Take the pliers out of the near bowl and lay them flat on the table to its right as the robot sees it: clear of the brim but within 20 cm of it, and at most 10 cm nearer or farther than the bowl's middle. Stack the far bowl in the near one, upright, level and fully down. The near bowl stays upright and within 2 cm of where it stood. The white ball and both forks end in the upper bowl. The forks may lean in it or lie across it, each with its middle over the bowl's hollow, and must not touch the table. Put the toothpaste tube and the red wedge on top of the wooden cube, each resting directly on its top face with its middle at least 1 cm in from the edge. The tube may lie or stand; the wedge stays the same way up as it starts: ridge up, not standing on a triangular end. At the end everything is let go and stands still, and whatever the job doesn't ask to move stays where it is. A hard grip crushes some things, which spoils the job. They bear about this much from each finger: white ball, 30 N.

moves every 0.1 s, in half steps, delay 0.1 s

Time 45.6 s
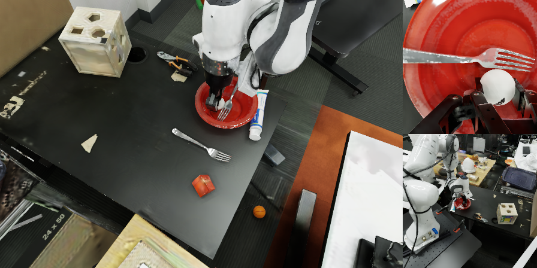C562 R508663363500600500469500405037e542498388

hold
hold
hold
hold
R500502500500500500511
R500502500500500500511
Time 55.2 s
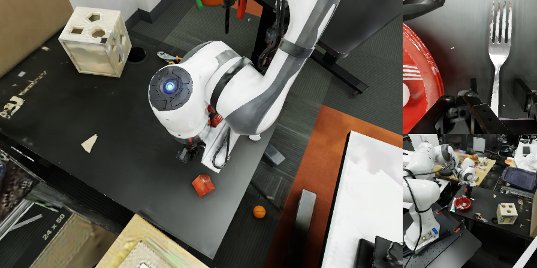C562 R497665331514597521450525417048e550520380

R502500500500498500460
R502500500500498500460
R500502500500498500465
R500500500500500500476
R498500500500500500486
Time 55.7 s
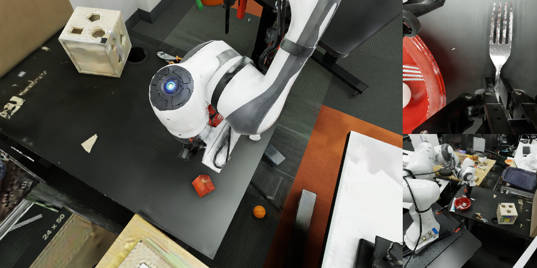C562 R498664331514597521450525417010e550519380

R498500500500500500494
R498500500500500500494
R498500500500500500494
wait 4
R498454500
R498406500
R504368518500498502494
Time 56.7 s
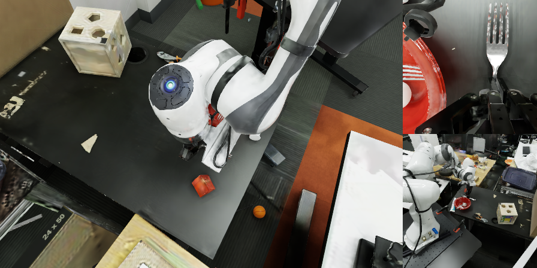C562 R497663331514597520450524417006e551517380

R513348539
R524370564507482507494
R530402579512468515494
R533436593513458521494
R532460599511454525494
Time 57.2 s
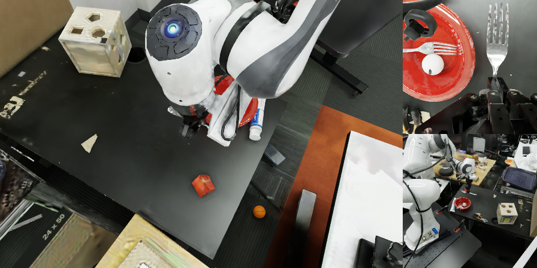C562 R498641336508597523457524413006e557498383

R529472603509454527494
R523474606507454527494
R514476579503466522494
R512486569500466520494
R507496562500464520494
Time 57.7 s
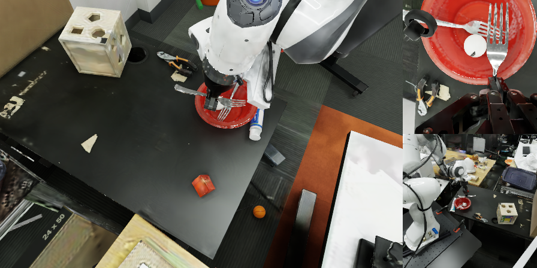C562 R504638354488595528477525406006e570488385

R501498544500472516494
R497514527499482512494
R491524505497490508494
R485530494497494506494
R482536488497496504494
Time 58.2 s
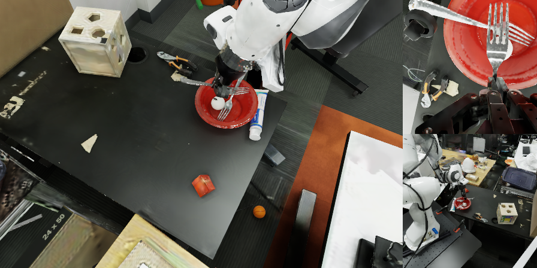C562 R507640363478594527487525404006e576487386

R480538486497496504494
R480538484497498504494
R479534480
R479534478
R479532476497498504494
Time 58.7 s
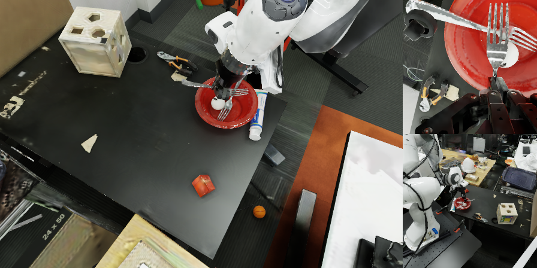C562 R507645365478593528489526404006e575490384

R479532476495498505494
R481528474495500505494
R481522476
R481518474
R481516474
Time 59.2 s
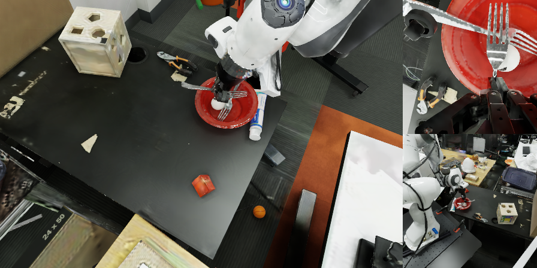C562 R507648365477593528489526404006e574492383

R483514474
R483514476
R485514480
R488510487
R493506493
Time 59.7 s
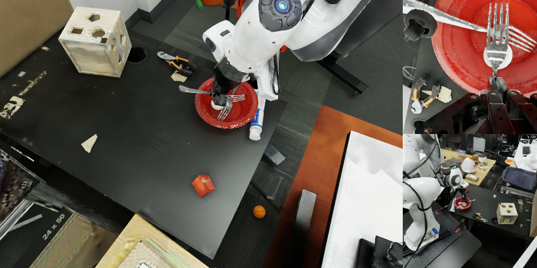C562 R505649362476594526489524403006e574494382

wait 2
R504496502
R504496502
R502496502
R502496502
R502496502
R502496502
R502496502
R502496502
R502496502
R502496502
R502496502
R502496502
R502496502
R502496502
R502498504
R502498504
